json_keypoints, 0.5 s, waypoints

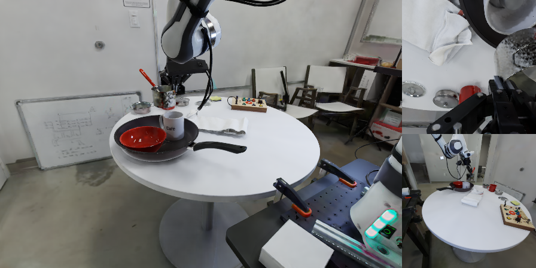R 718 140 190, 43 -9 -90, 16 99 -2, 5. Camera -29 480 417, 75 -47 -47, -52 -85 3
{"arm": {"points": [666.9, 151.0, 298.0, 715.9, 127.8, 190.2, 720.0, 152.2, 189.7]}}

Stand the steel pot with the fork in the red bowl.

{"arm": {"points": [576.4, 264.5, 280.0, 626.5, 246.6, 172.0, 629.4, 266.6, 171.9]}}
